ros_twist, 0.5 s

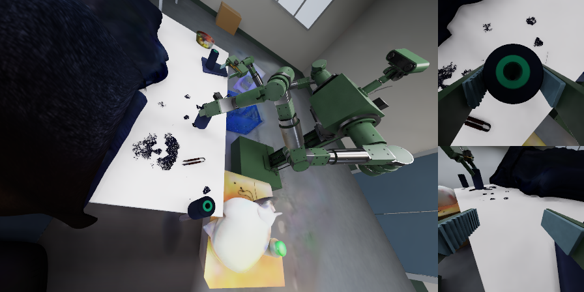R 726 -236 94, 63 74 -24, 76 -65 -1, 86. L 831 237 130, 35 -38 -85, -74 -67 0, 57. Base. Camera 939 653 495, -35 -55 -76, -90 -4 44

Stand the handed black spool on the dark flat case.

right_twist: {linear: {x: 0.032, y: 0.202, z: 0.013}, angular: {x: 0.00, y: 0.00, z: 0.25}}
right_gripper: {position: 0.086}
left_twist: {linear: {x: -0.048, y: -0.254, z: 0.018}, angular: {x: -0.01, y: -0.01, z: -0.24}}
left_gripper: {position: 0.017}
cmd_vel: {linear: {x: 0.000, y: 0.000}, angular: {z: 0.000}}
